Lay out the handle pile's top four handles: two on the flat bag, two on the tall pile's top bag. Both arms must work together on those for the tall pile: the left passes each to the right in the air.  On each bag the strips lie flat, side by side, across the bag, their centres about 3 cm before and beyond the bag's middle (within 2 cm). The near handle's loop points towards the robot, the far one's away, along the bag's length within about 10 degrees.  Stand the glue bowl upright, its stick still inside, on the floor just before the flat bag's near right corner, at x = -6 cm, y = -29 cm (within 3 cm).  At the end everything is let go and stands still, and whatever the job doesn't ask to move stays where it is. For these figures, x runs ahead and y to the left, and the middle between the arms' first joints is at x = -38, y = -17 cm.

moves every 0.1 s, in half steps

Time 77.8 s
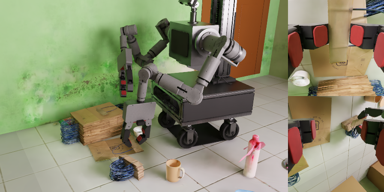C520 R470660705508581442539444427106e491626794 L487713629487598516407494463016e564627597

L516514562516534503500e513514506
L517514566517536505500e513516506
L517512571520538508500e517516507
L515508573520538510500e517518507
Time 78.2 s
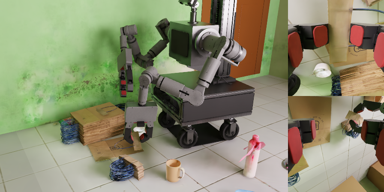C520 R470660705508581442539444427106e491626794 L490715643489594532401492489016e567631598

L513504574521536512500e518518509
L514500576522536515508e520518508
L511496573521536518500e520518508
L509492573523536522500e519518510
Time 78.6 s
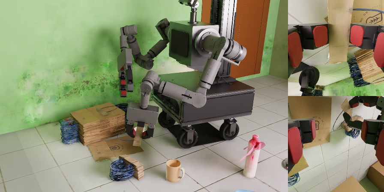C520 R470660705508581442539444427106e491626794 L493715658489586549403480514016e571634600

L506486572523534524500e520518510
L506484570524532525500e519516510
L500480566523530528500e519516510
L496476561521528529500e518514509
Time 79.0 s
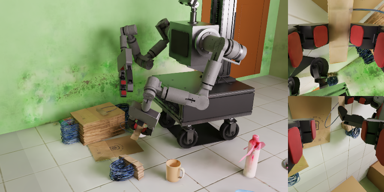C520 R470660705508581442539444427106e491626794 L493711672487575565415458531016e575638602

L494474555520524531500e518514509
L491472552520522533500e523516511
L491472546518520532500e519514510
L485468541516516534500e520514510
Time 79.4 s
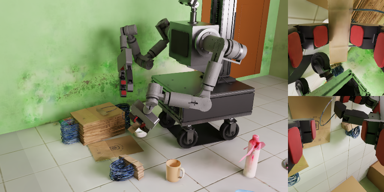C520 R470660705508581442539444427106e491626794 L491705683482561577434435536015e579641604

L483466536515514535500e523514511
L485468529514512533500e520514510
L483470523512508534500e520512510
L481470519509506533500e522512509
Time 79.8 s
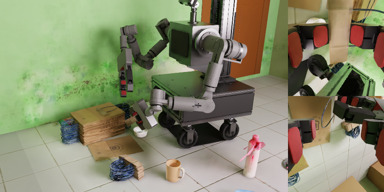C520 R470660705508581442539444427106e491626794 L488699688475548584456417534015e583643606

L482472515509504531500e518510509
L481474511508504529500e515508507
L481476507507502525500e513506508
L482478504504500524500e513508508
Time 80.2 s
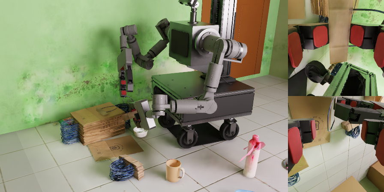C520 R470660705508581442539444427106e491626794 L484693690467538587475408531015e586645608

L484482502504500522500e515506505
L487484500502500518500e510506505
L489486498502498516500e510504505
L491490499502498512500e508504506
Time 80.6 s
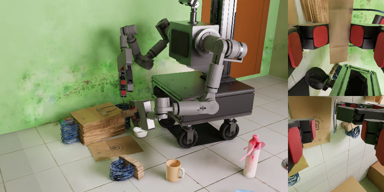C520 R470660705508581442539444427106e491626794 L481690690462532587487405529015e589646609

L493494498501500508500e503502503
L496496499e500500500
Le502500499
hold
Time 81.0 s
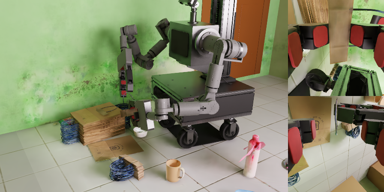C520 R470660705508581442539444427106e492627794 L480690690461531587490405529015e589646609

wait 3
R503518490e511510502
R509550471e529528503
R512558468e533530503
R507530485e518516502
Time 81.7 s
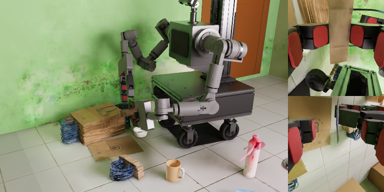C520 R472669701509581442538444427106e496630795 L480690690461531587490405529015e589646609

R501508497
hold
hold
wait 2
R497498499500500500460
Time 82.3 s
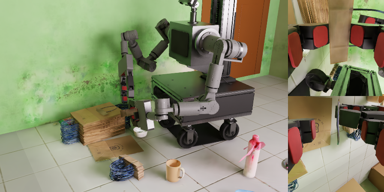C520 R472669700508581442538444427082e496631795 L480690690461531587490405529014e589646609

R495494498500500500460
R497496499500500500460
R500500500500500500460e492498513
R500500500500500500473e493500515
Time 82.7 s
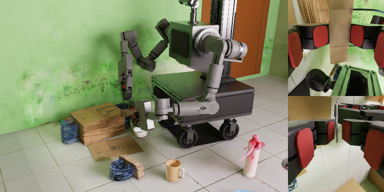C520 R471669700508581442538444427012e495630795 L480690690461531587490405529014e589646609

R499500498500500500481
hold
hold
hold
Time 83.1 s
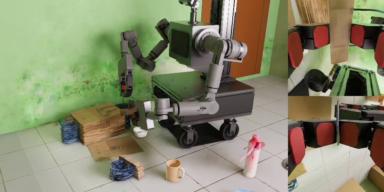C520 R471669700508581442538444427001e495630796 L480689690461530587490405528014e589646609

hold
hold
hold
R499494504 L504496494501500502540
R499490509 L506490487501500502540
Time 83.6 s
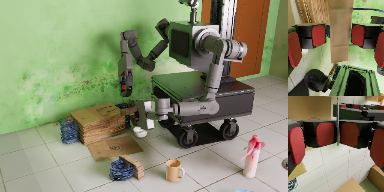C520 R471668700508581442539444427001e494629796 L480688689461530587491405528038e589646609

R498494505 L503494490500500500540
Re494498513 L501498497500500500540
Re494500513 L500500500500500500540
L500500500500500500525
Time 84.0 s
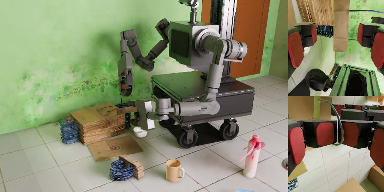C520 R471667701508581442538444427001e493629797 L481688688461530587491405529102e590646608

L500500500500500500509
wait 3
Le502500499
L504504499501500496500e502500499
L508508497499500492500e499500498
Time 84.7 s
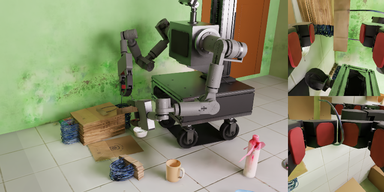C520 R471667701508581442538444427001e493629797 L481688688462530587489405528106e590646608

L510512499498500488500e501500496
L511516496497498486500e500498494
L513520495497498484500e498498494
L516524490495498480500e494496494
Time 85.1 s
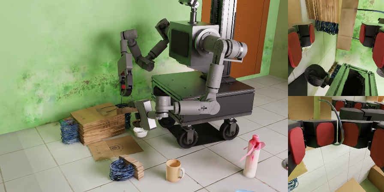C520 R471667701508581442538444427001e493629797 L484692687464536586478407530106e590646607

L519528487494498477500e492494490
L519530487493498475500e492494490
L519534483491496474500e492494490
L520534478490492472500e496494489
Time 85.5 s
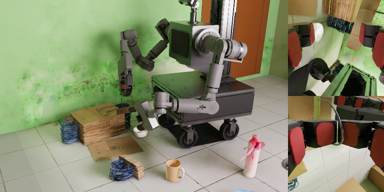C520 R471667701508581442538444427001e493629797 L488698684470547583459415534106e588645605

L520536474489490470500e496494489
L520538467489490470500e493494487
L518538462487486469500e493492486
L518536460487484469500e495494487
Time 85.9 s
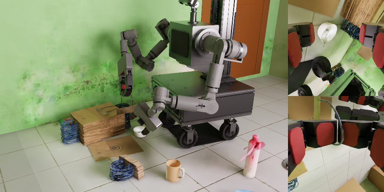C520 R471667701508581442538444427001e493629797 L492706678475560576438430535106e587643602

L516536454485482469500e493492487
L514534449485478469500e493492486
L510532444483476470500e493492486
L508530440484474472500e491490486
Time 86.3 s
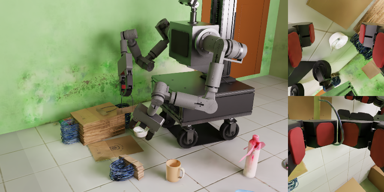C520 R471667701508581442538444427001e493629797 L494714667479573565418451530106e585642599

L503524437482470474500e495492485
L504524433482468474500e493490486
L499520432481468477500e491490486
L497514431483466481500e493490486
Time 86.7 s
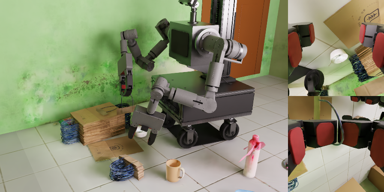C520 R471667701508581442538444427001e493629797 L495718653480584550406470513106e583640596

L496510429483464483500e495492487
L494506430484464484500e493490487
L490502431485462486500e493490487
L489498432486462490500e493490487
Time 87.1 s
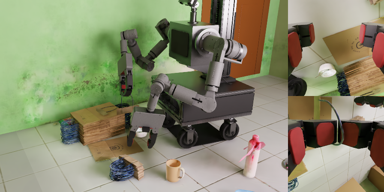C520 R471667701508581442538444427001e493629797 L493719638478591534402481489106e582638594

L489494434487464492500e496492489
L488492436487464494500e494492489
L486490441488464496500e494492489
L487488445489466498500e495492491
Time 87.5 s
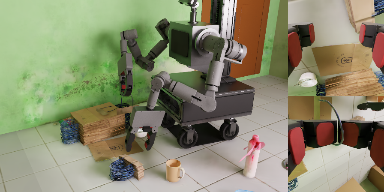C520 R471667701508581442538444427001e493629797 L491718625475595519408483465106e581636591

L488486447491470499500e497492491
L489484451492472501500e497492491
L489484457492472503500e497494492
L489486462494476502500e497494492
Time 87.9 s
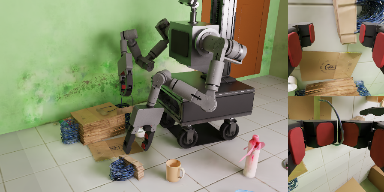C520 R471667701508581442538444427001e493629797 L488714616472596509417480447106e580635590

L490488465496480501500e496494495
L493488473496482501500e496496495
L495490479496486501500e497496497
L495492487496490501500e499498498
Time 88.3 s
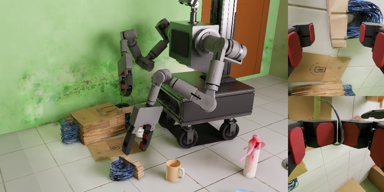C520 R471667701508581442538444427001e493629797 L487712610470595503425478438106e580634589

L497496492e501498497
L499498496e502500499
hold
hold
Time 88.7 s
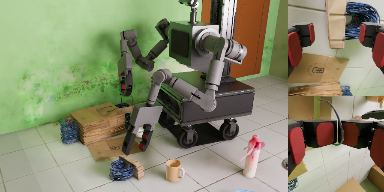C520 R471667701508581442538444427001e493629797 L487712609470595502425478437106e579633589

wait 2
Re501502502
R496502501499498503500e501502502
R491502503500494506500e499500503
R485502505499490509500e494496502
R481502507500486513500e494496502
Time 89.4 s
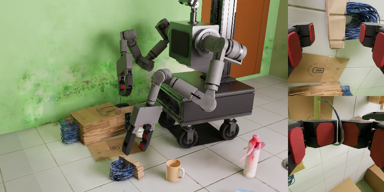C520 R469668701508581442546446430001e492629798 L487712609470595502425478437106e579633589

R477504506501484515500e492492501
R471504508502482516500e491492503
R467504509502478518500e489490504
R465502510501476521500e489490504
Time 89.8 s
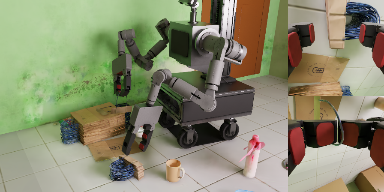C520 R463669703506583444562453437001e490627798 L487712609470595502425478437106e579633589

R462504513502476523500e489492506
R462504513502474523500e489492506
R459504515502470525500e487490505
R457504515503470527500e487488505
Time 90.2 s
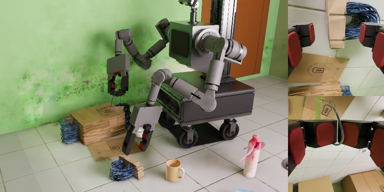C520 R455670706502584446581467452001e488625800 L487712609470595502425478437106e579633589

R454504519503468527500e486488507
R454502519503466527500e485486505
R454502520505468526500e485486505
R452502521505468526500e485484505
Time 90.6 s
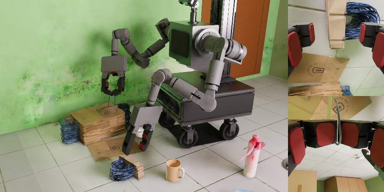C520 R446670710498586448595486473001e485622801 L487712609470595502425478437106e579633589

R452502521505466526500e487486507
R453500523506466528500e487486507
R453500523505466526500e487486507
R454500525507466525500e486484507
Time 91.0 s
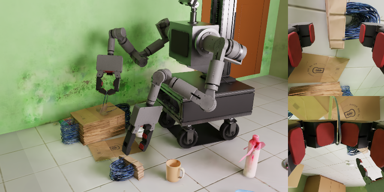C520 R436671715495587451600506499001e482619802 L487712609470595502425478437106e579633589

R456498524507468525500e487484507
R459498523506468523500e487486507
R461498522505468521500e489484504
R463498522507470519500e489486504
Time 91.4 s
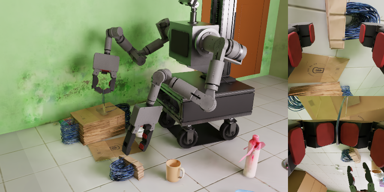C520 R427671720492588453595522523001e480616804 L487712609470595502425478437106e579633589

R465498521507474519500e489486504
R467498520506474517500e492490507
R471498519505476515500e493490505
R474498516505480515500e496494506
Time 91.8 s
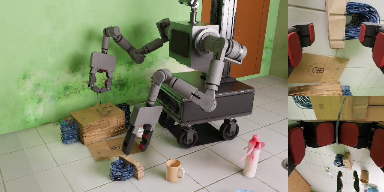C520 R421670724489589455586531541001e478614804 L487712609470595502425478437106e579633589

R478498514505482513500e496494506
R481498513503484509500e495494504
R485498512503488508500e497496503
R490498508502492506500e499498503
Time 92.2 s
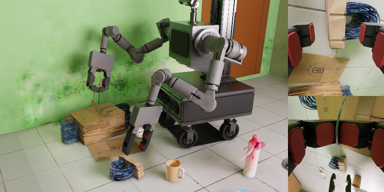C520 R417670726488589456578536551001e477612805 L487712609470595502425478437106e579633589

R495500504e499500503
Re501500502
hold
hold
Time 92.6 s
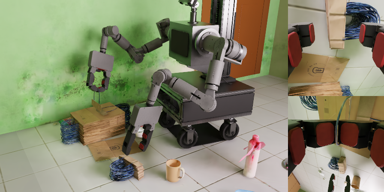C520 R417670727487589456578536551001e477612805 L487712609470595502425478437106e579633589

hold
hold
hold
hold
R497524499498502501500e508516506
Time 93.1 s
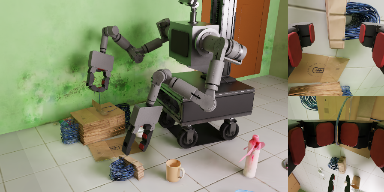C520 R416670726487589456578537551001e477613806 L487712609470595502425478437106e579633589

R496566499497510499500e526544512
R496578501497512497500e530548513
R499542503497506499500e517526507
R501510502
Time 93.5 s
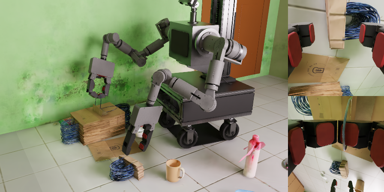C520 R416682727486588455581537546001e481620807 L487712609470595502425478437106e579633589

hold
hold
hold
hold
R488508491504502501500e497492486
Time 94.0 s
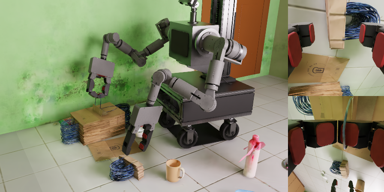C520 R415682727485588456581537546001e481619806 L487712609470595502425478437106e579633589

R464524470513506508500e497480461
R434534451522508520500e500472434
R412528450525508527500e505466424
R412510455522504532500e508466427
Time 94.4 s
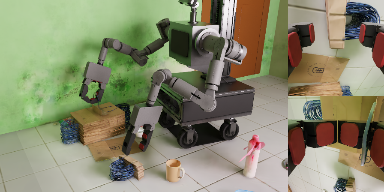C520 R401688718470591470578541548001e482614795 L487712609470595502425478437106e579633589

R438496469515502524500e509478452
R474496486506500511500e503488478
R495498498
hold
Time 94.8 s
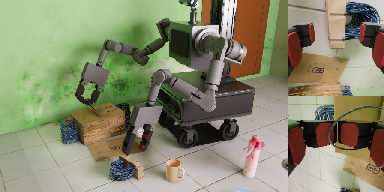C520 R395687715463589474574546549001e482612790 L487712609470595502425478437106e579633589

hold
hold
R493510492e502500495
R471530478496502506500e507508495
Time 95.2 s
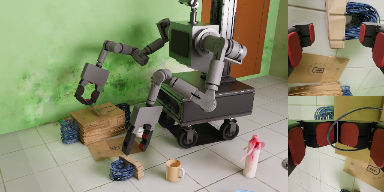C520 R393689714462589474574546549001e483612789 L487712609470595502425478437106e579633589

R452548466491502512500e515522499
R444560462488500515500e518526498
R452554466490498514500e518524498
R472536480495498510500e512514498
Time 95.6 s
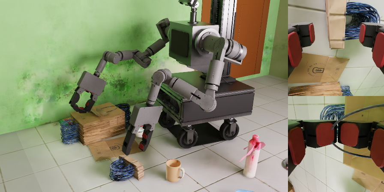C520 R384701708454583469570556545001e486616789 L487712609470595502425478437106e579633589

R490514491e506506500
R497502497
hold
hold
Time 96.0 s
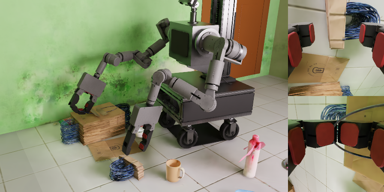C520 R383701707453582468569557545001e487617789 L487712609470595502425478437106e579633589

hold
hold
R504488501500500500540
R508478504500500500540
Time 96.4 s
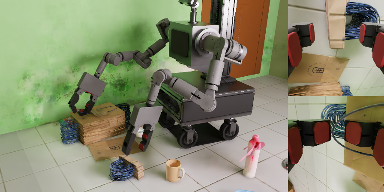C520 R384700707453582468568557546024e487617789 L487712609470595502425478437106e579633589

R506476506500500500540
R507476508500500500540
R510476509500500500540
R510476509500502500534
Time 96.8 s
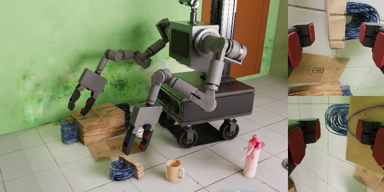C520 R385694708453582468568557546091e486618792 L487712609470595502425478437106e579633589

R510476509500502500526e489496517
R511474507500500500509e488494519
R510476509
R509476507
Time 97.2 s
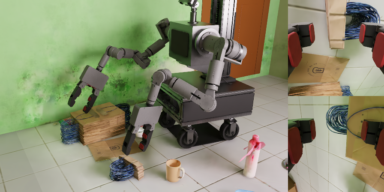C520 R388689710453582468568557545106e485618795 L487712609470595502425478437106e579633589

R509478507
R506488504
hold
hold
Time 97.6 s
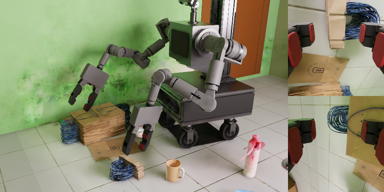C520 R388687711452582468568557546106e484618795 L487712609470595502425478437106e579633589

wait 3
R506498500e500498500
R525488506501500496500e499500503
R547476513501500491500e497500503
R569468522502500489500e498502507
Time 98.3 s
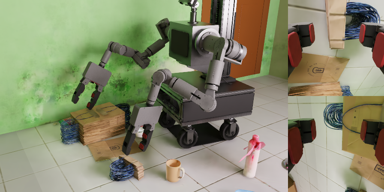C520 R396683712456584469571554546106e484618796 L487712609470595502425478437106e579633589

R584460534504500488500e498502511
R592458550506500487500e496502514
R595458564506500487500e498504513
R591458572509500490500e498504513
